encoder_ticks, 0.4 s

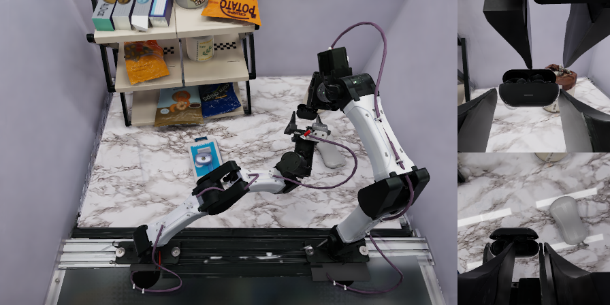R joints 15 94 105 -61 18 19, 393 -238 277, 66 -12 -74, -18 -98 0, 34. L joints -67 145 107 76 -50 31, 374 -209 233, 90 -18 39, -18 -98 -2, 69. Camera -184 54 959, 50 -1 -86, -1 -100 1
2224,3118,3243,1351,2250,2264,34,1285,3703,3264,2912,1480,2400,69

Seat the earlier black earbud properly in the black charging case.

2220,3111,3202,1382,2248,2259,34,1285,3703,3264,2914,1480,2400,28
